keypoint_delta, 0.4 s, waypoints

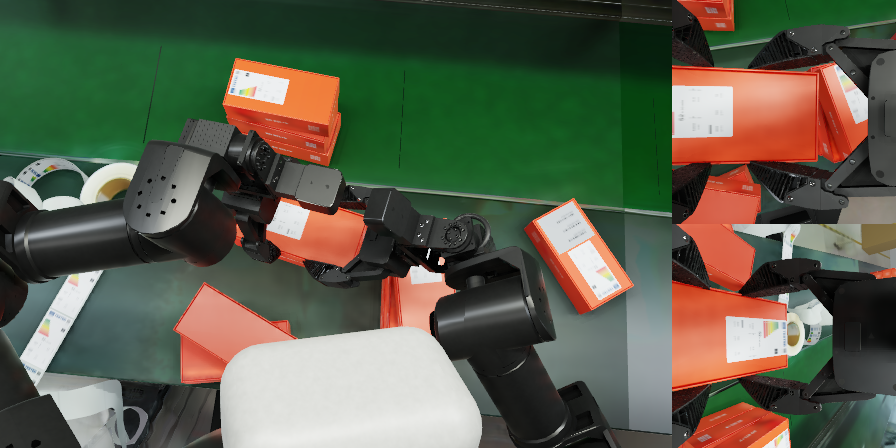R -35 884 246, -78 57 26, 31 -1 95, 86. L -68 887 258, 24 97 -8, -32 0 -95, 86. Camera 1126, 0 96 28, 100 0 0

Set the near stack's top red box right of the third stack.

R502505500505499513493501481 L497494501499500493502501505
